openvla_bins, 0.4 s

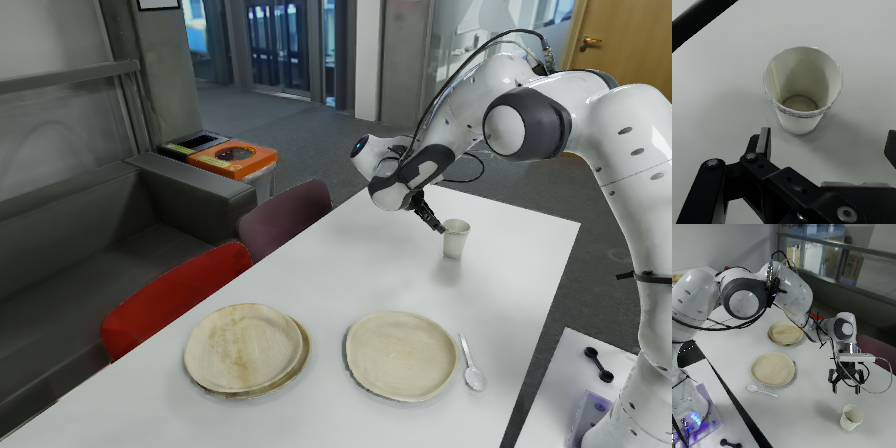R 285 -2 1181, 68 53 51, 20 53 -82, 88. Camera 727, 0 -86 -51

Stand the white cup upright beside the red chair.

133 125 132 126 129 126 255
